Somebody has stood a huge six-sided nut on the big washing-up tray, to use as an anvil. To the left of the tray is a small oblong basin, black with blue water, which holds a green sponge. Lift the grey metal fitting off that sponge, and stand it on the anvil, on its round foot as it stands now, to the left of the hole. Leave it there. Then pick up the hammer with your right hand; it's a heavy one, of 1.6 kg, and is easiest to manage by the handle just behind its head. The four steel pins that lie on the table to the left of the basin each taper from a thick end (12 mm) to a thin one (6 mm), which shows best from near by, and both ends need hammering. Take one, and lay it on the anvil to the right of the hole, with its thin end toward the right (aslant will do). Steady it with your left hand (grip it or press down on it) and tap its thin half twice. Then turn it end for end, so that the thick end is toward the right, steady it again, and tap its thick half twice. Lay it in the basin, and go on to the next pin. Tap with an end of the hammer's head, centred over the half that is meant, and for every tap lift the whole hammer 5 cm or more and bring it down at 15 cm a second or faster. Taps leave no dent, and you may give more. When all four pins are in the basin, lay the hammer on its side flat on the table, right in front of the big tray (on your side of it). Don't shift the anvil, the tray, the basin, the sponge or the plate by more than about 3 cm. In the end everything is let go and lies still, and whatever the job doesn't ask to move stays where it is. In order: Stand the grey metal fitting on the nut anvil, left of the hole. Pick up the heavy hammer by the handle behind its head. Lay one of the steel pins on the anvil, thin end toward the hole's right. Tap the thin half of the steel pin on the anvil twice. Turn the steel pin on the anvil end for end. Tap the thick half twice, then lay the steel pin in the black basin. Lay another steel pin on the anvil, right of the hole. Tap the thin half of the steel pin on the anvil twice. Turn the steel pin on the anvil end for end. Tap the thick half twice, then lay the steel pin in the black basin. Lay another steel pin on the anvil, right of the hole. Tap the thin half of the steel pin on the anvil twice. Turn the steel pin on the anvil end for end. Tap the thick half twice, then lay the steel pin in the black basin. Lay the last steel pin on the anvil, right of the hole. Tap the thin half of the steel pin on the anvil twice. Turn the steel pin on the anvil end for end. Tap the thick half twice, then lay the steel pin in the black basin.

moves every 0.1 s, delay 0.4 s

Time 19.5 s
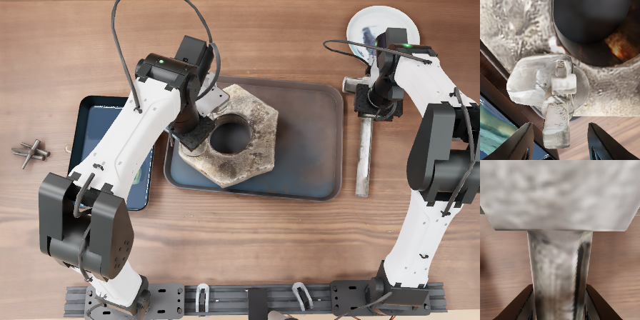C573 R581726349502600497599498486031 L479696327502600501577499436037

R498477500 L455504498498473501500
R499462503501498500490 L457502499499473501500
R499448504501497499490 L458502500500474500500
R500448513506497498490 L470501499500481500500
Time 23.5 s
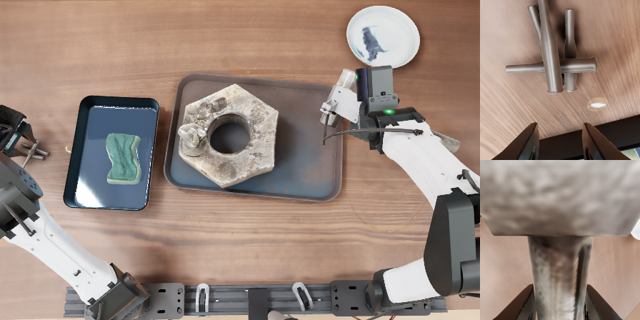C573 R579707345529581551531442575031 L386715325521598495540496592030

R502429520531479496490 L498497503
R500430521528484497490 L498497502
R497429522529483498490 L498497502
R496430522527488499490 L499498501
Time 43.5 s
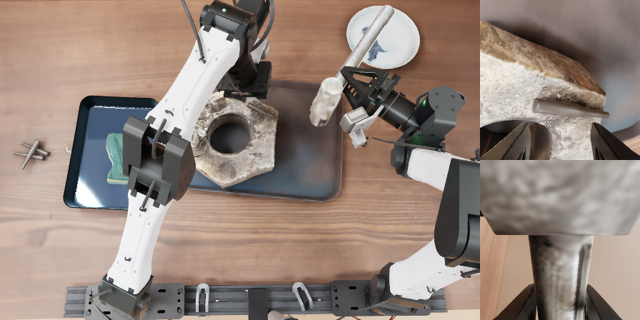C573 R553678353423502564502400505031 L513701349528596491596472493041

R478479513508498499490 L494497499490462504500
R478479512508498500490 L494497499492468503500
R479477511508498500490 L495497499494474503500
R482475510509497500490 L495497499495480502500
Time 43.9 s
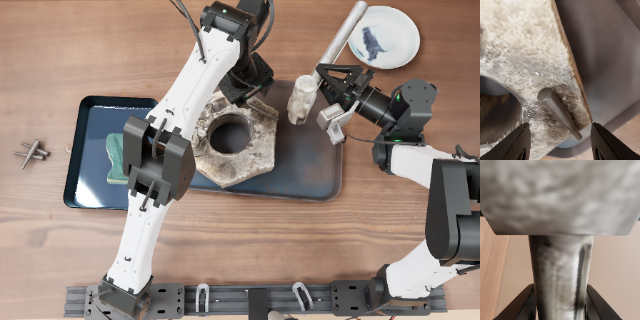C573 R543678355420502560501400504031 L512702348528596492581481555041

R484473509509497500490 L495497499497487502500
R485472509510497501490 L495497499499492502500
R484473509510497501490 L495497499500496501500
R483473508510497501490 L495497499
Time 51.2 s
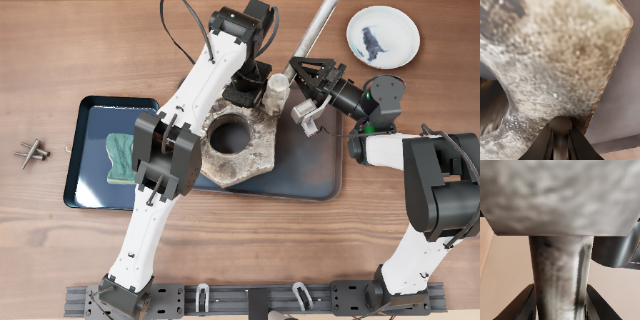C573 R531679359418495558499400490031 L513709349525596489548497588010

R502484494493500501490 L498516493496501502490
R502468494497499502490 L498516493496501502490
R501460494500499503490 L498516493496501502490
R510469494501499503490 L499517493496501502490
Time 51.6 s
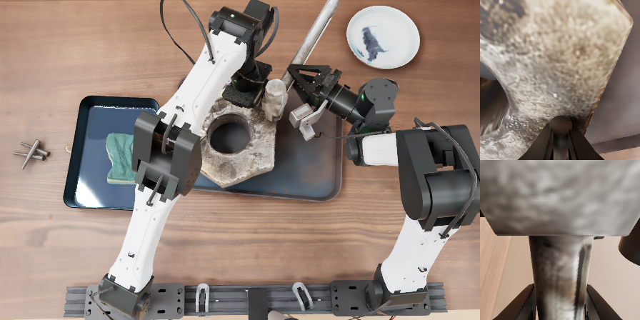C573 R531688360419501558496400495031 L513709349525596489548497588010

R519483494500500503490 L499517493496501502490
R531497493498501502490 L498515493496501502516
R541505492496503502490 L498513493496501502516
R546508489495504502490 L499510494496501502513
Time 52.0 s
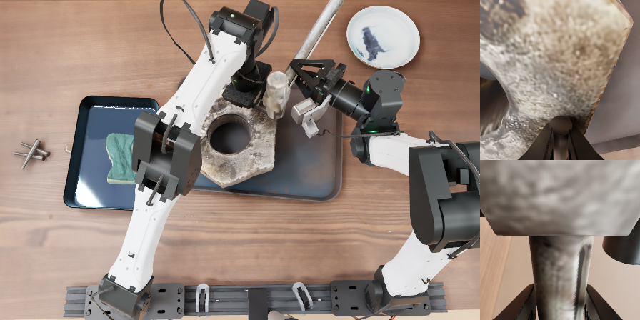C573 R531680359420504559496400500031 L513709349525596489548497588010

R545509485495503502490 L501508498
R541509483495501503490 L502496499501501499500
R538509481495499503490 L502484500504501498500
R536511481495499503490 L505470498507501497500
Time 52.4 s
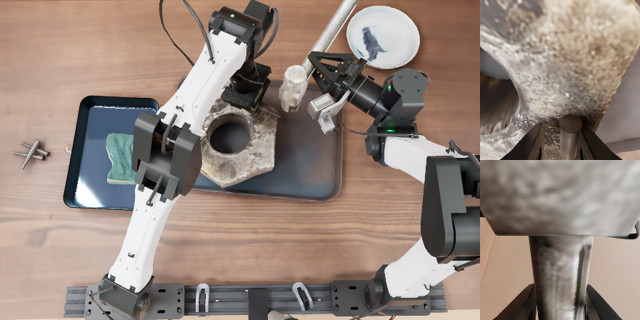C573 R541674359422500563497400496031 L512709347524596487548500588024

R535513481494500503490 L507456497511502496500
R524515484493499503490 L507455497511502495500
R522517486492499503490 L510456494513503498500
R520517487492499504490 L510463493514503500500
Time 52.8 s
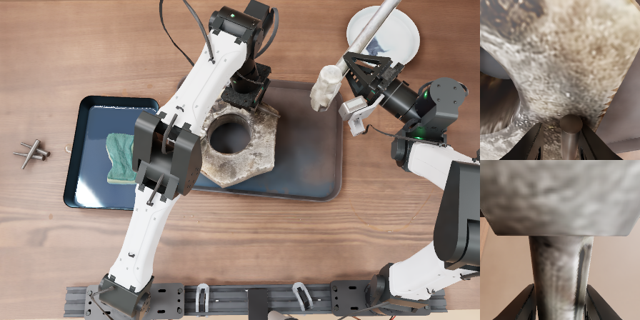C573 R557672357427498568497400493031 L512709347523596487548500588024

R521517487492500504490 L511470490513504502500
R517518489492500504490 L507472491510503501500
R515520491491501505490 L504472495510502501500
R512520492491501505490 L502471497510501501500
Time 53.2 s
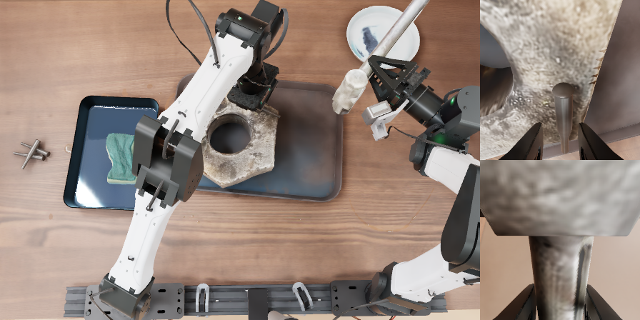C573 R566670355428496569497400492031 L516706346524597492551495586025

R511521493490501505490 L502471497510501500500
R512523494489501505490 L503470497510501499500
R512522495490502505490 L502470497510501499500
R510521496490502505490 L500469498509500499500
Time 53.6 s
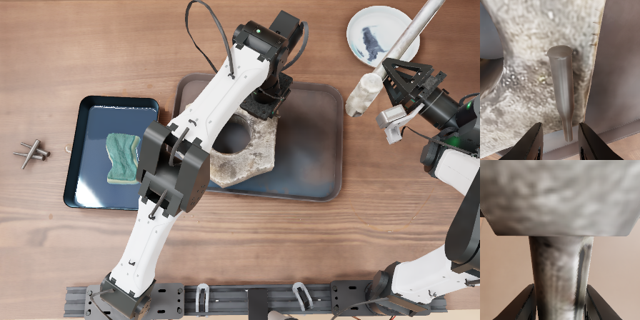C573 R573669352428495569496401489031 L521706343519598497556492582025

R507521497490502506490 L498469499511516500517
R505521498490502506490 L496470501513531501517
R504521498490502506490 L495470502515551504508
R504522499490502505490 L495470502516566506500
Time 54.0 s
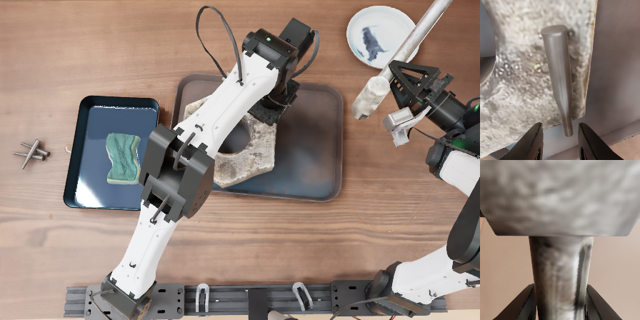C573 R576669351428495569496401489031 L523707341516599501559490580025

R504522499490502505490 L496470502516575508500
R504521499491502505490 L496470503516580509500
R503517499493502504490 L497470506515582510500
R502513501495501503490 L497471507514583511500
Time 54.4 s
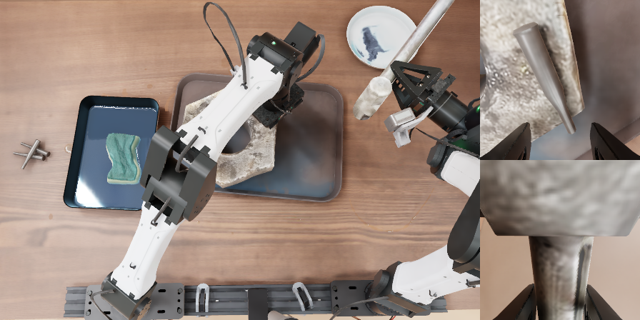C573 R576668351428495569496401489031 L524707341512599503580488559041

R502510502497501502490 L498472507512584511500
R502509503497501501490 L497477506510584513500
R502508502 L497478506508584514500
R501505501 L497481506506584516500
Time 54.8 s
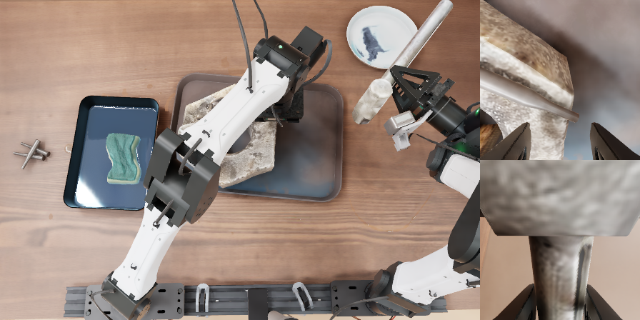C573 R577671350429497570499400495031 L524706341505600504599496486041

R500502500 L498483506504584515500
L498486506502584514500
L497486505501576511500
L498485504500569509500
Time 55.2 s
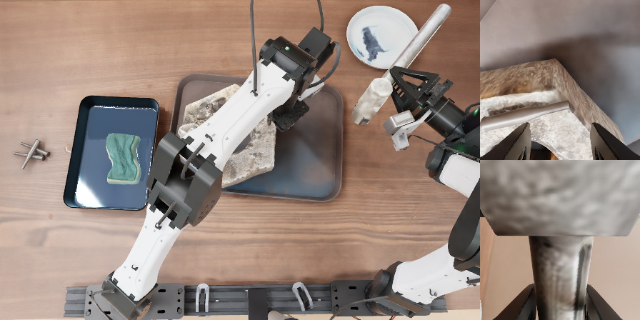C573 R577673351430498571501400498031 L524704341498600509558509419041

L498485503500548506500
L499485503501529502500
L500485503502515500500
L500485503502508498500
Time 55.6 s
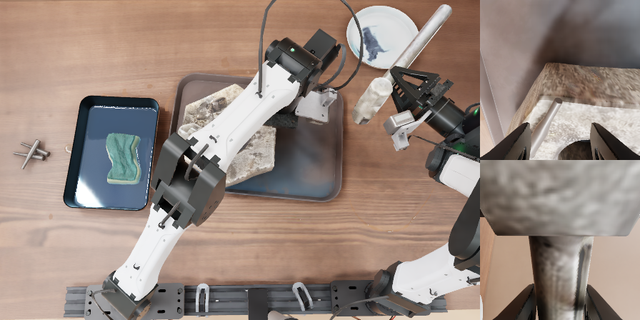C573 R577674351430498571501400498031 L524704341492599512483510402041

L500485503502505498500
L500485503502503498500
L500486503502502497500
L500489502502501497500
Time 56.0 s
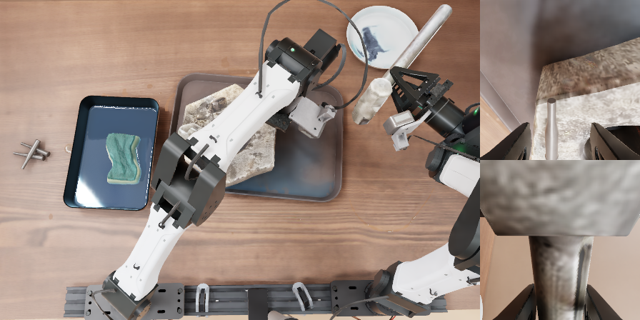C573 R577674351430498571500400497031 L524704341491599513454507411041

L499491501
L499491499
L499491499
L500491499
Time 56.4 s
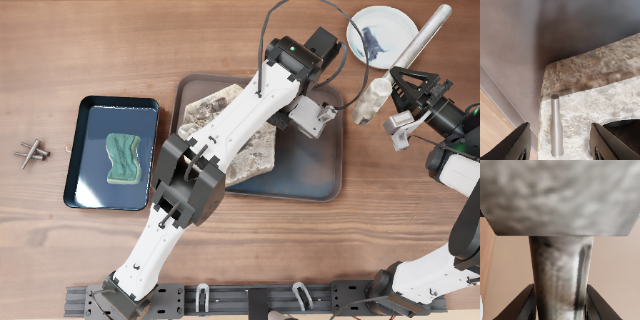C573 R577674351430498571500400497031 L524703342491599514451508413041

L500495499
hold
L499503498
L500503498
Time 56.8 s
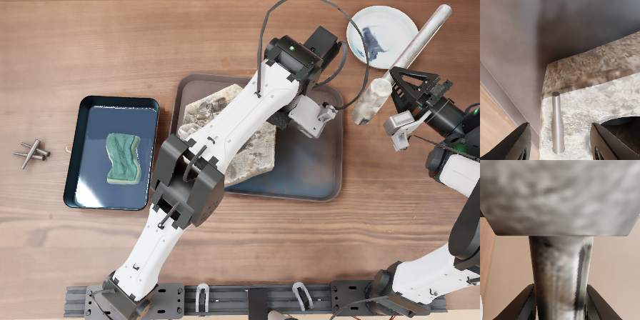C573 R577674351430498571500400498031 L524702342492599514450508414041

hold
hold
hold
L498507504499499501485
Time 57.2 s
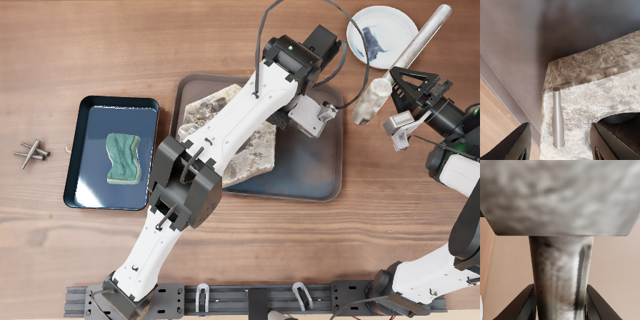C573 R577674351430498571500400498031 L524700342493599515450510414041

L496514508498498502485
L496520508496498503492
L497527507495499504500
L499534505494499505500
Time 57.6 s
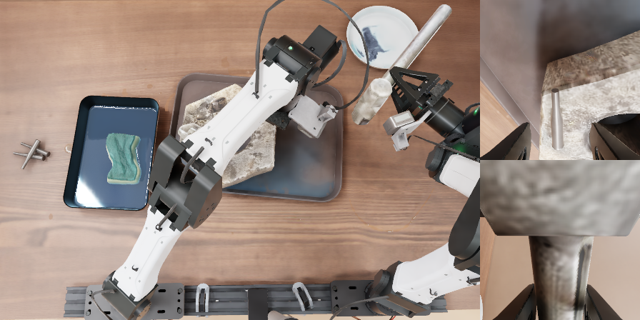C573 R577674351430498571500400498031 L524700341493599515450509414041

L499535502494500505500
L499530502495500504500
L499525502495500504500
L499523502496500504500
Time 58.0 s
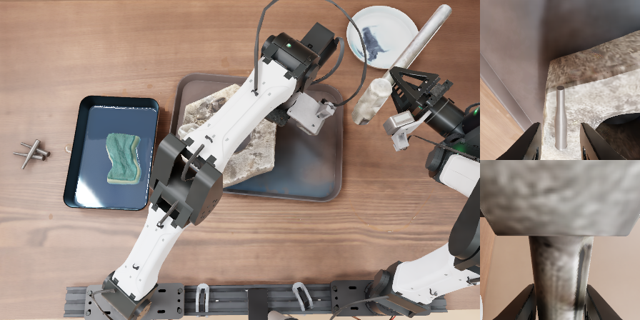C573 R577674351430498571500400498031 L523701343493599515451509413027

L499521502497500503500
L499518502497500502500
L498516501497500503500
L498517501497500503500
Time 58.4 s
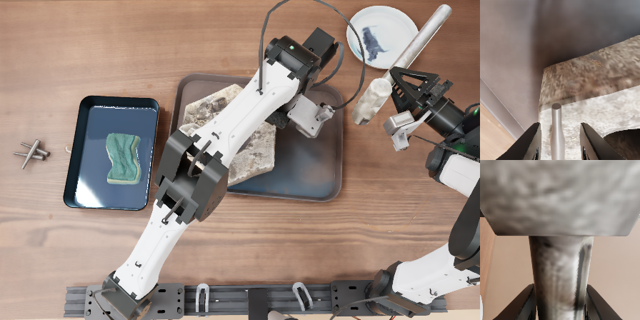C573 R577674351430498571500400498031 L523706343490599511451505413027

L498517501497500503500
L499514502
L498513501
L498513501498500502473
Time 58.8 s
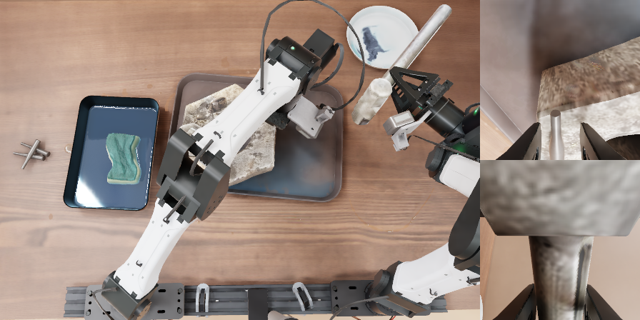C573 R577674351430498571500400498031 L523708343489599510451504413027

L498513501499499502473
L498513500498499502492
L498513500498499502493
L498513500499500501493
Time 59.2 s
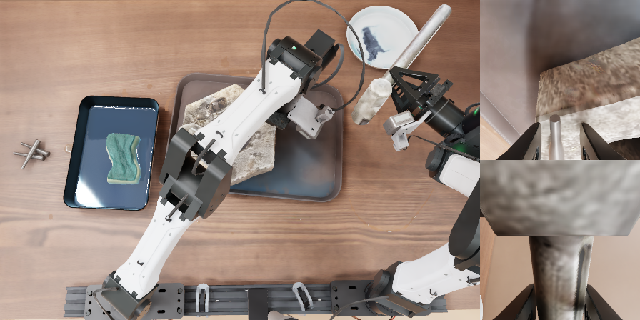C573 R577674351430498571500400498031 L524709343489599509451503413017

L498514500
L498500500501499500493
L498487500503499498493
L494473502505498496493
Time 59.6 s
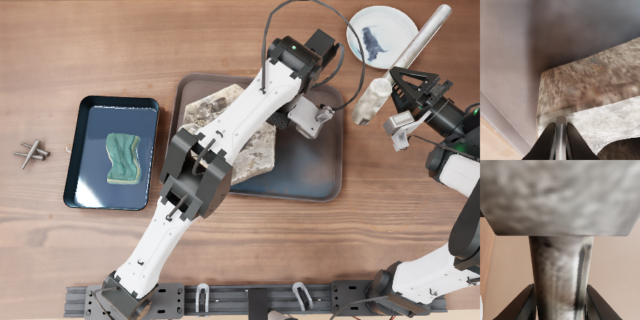C573 R577674351430498571500400498031 L524709343489599509451502413007

L490459504507497494493
L490458504507497494493
L481460507505495494493
L476463508503493494493
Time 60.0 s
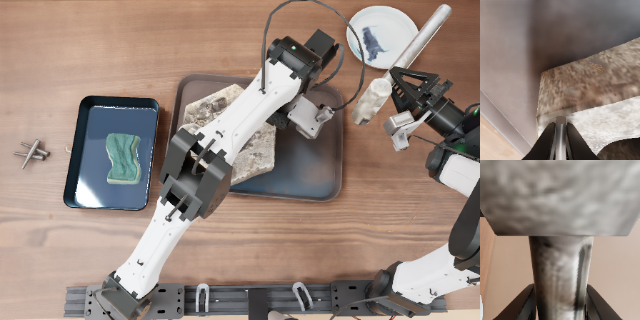C573 R577674351430498571500400498031 L524709343489599510451503413007

L471468508501492494493
L470471508501492494493
L482471502501480492493
L494469497502468489493
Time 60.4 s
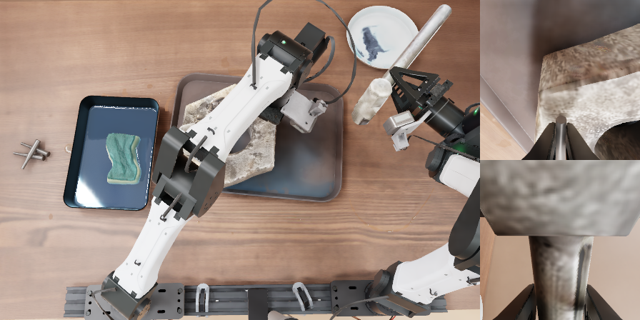C573 R577674351430498571500400498031 L519707346490599510455504411007

R493499501500499500490 L503468494502449486493
R485498502500498500490 L506468494501434484493
R475497504501497500490 L506468494499425484493
R464495506501496500490 L503468495497419484493
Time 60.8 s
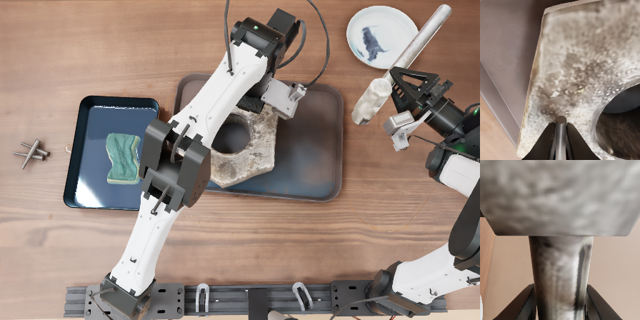C573 R577674351430498571500400498031 L509708350491599505469502405007

R458494507501495500490 L502468496495417486493
R458493508502496500490 L503469495494416487493
R460490509503497499490 L505469495492416488493
R462488511503498499490 L505470495490416489493
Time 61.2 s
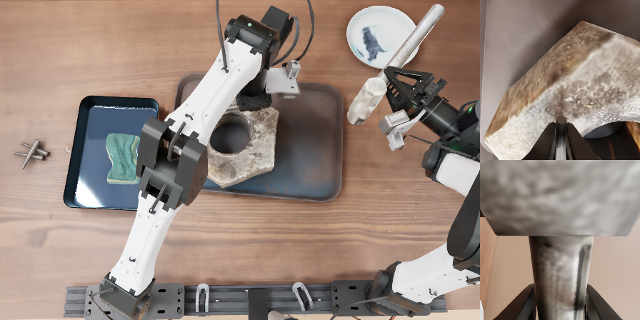C573 R573674351428498569501400499031 L510708350499600499527499404007

R463487512504499499490 L504470495488416490493
R463481514507498498490 L503471495486416492493
R463478515508498498490 L503472495486417495493
R465477516509498498490 L504473496488422497493
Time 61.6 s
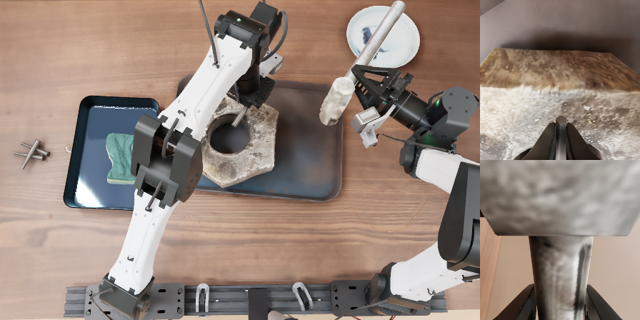C573 R559675352423499564501400501031 L510708350508599495583490445007

R475478515510499499490 L504473496492439499493
R479481514509499499490 L502474496494452499493
R482483514508500499490 L501474496496462499493
R482481514509500499490 L501474496497468499493
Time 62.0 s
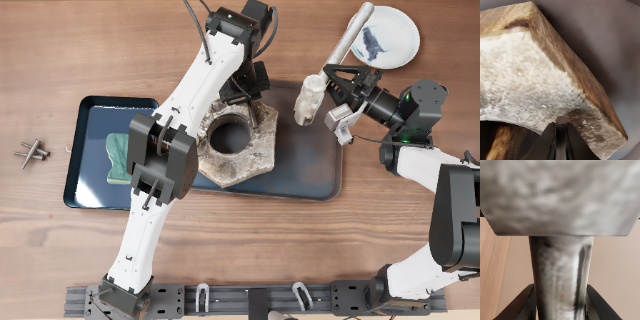C573 R545676354420503560501400506031 L510707349519598492593485533007

R483479513510500499490 L501475496499473499493
R485477511510499499490 L501475497500479499493
R487477510510499500490 L501475496501486499493
R488477510510499500490 L501473497503491498493
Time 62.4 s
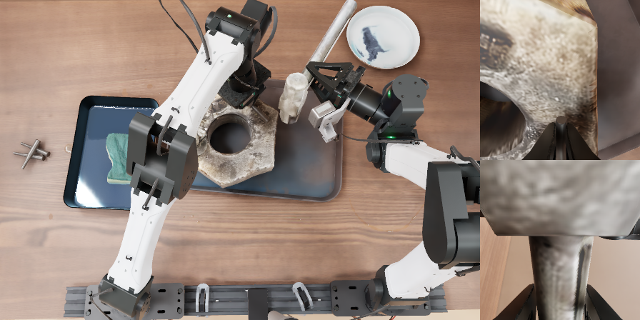C573 R538677355419503559501400506031 L510707349520598492571491570007

R488478510510500500490 L502473498504495498493
R487477509511499500490 L501474497504497498493
R487476509511499500490 L501473497504498498493
R490474509511499500490 L501473497504498498493
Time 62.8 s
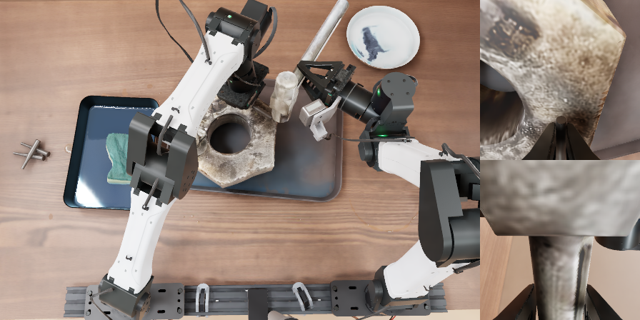C573 R534678356419504559500400507031 L510708348520598493553496584007

R492472509512499500490 L502474498505498498493
R494471509512499500490 L501476498504499498493
R495472508512499500490 L500483498503499499493
R495472508512498500490 L500494499
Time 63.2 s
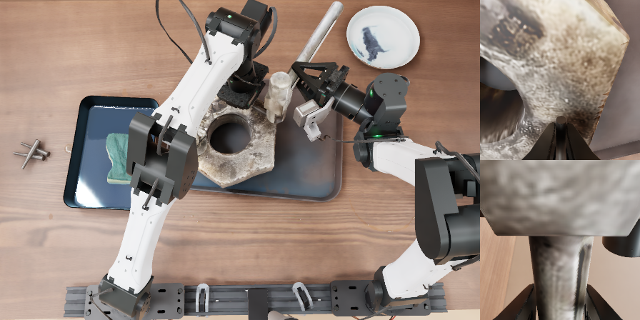C573 R532680356420505559500400509031 L510708348520598493551496586007

R494472507511498500490
R495475506510498501490 L499504499
R496482502508498501490 L499504499
R498492500503498500490 L499503500
